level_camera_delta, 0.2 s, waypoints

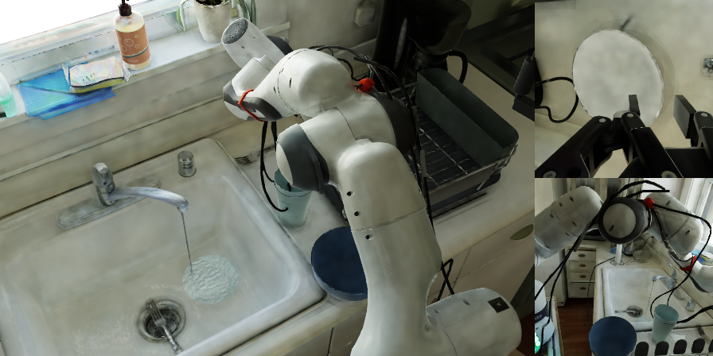R 84 988 1133, 46 85 26, -77 52 -37, 37. Camera 1071, 0 74 67, 100 0 0

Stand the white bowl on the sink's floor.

R491509498495499501501
